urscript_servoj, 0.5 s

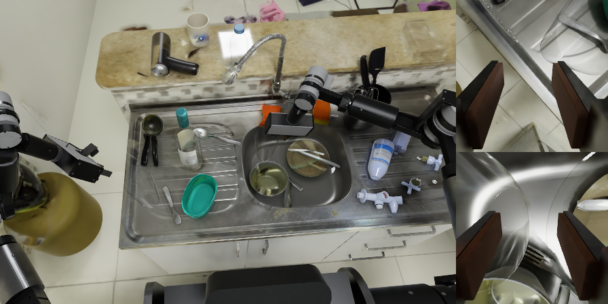R joints 4 82 -3 -66 86 79 65, 594 -164 134, 22 8 -97, -8 -99 -10, 34. L joints 0 52 120 98 -100 -129 155, 423 385 308, 18 -30 -94, -65 -75 12, 30. Camera 5 46 1108, 49 -2 -87, -7 -100 -2
servoj([0.0731, 1.4364, -0.0495, -1.1595, 1.5020, 1.3775, 1.1376]) # right
rq_move(139) # right
servoj([-0.0029, 0.9107, 2.0901, 1.7035, -1.7434, -2.2510, 2.6996]) # left
rq_move(153) # left

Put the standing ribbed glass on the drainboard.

servoj([0.0611, 1.4413, -0.0534, -1.1508, 1.4943, 1.3660, 1.1351]) # right
rq_move(255) # right
rq_move(154) # left
